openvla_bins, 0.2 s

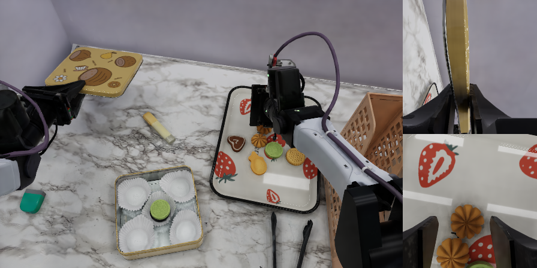R 172 -51 853, -1 -27 96, 100 1 1, 57. L -278 -105 734, 17 -71 69, 2 -69 -72, 12. Camera 752, 0 -54 -84

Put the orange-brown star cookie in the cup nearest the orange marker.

128 130 133 127 130 127 171 128 128 128 128 128 128 0
